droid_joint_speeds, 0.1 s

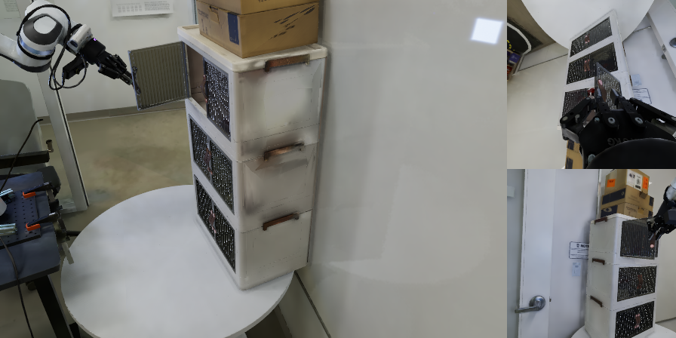R joints -25 -30 24 -148 -43 160 71, 535 -34 685, 63 -43 -64, 56 83 0, 27. Camera 259 -1349 1125, 42 74 -52, 87 -49 0

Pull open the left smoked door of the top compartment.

[-0.03, -0.01, 0.03, 0.00, 0.03, 0.00, -0.02, 0.69]
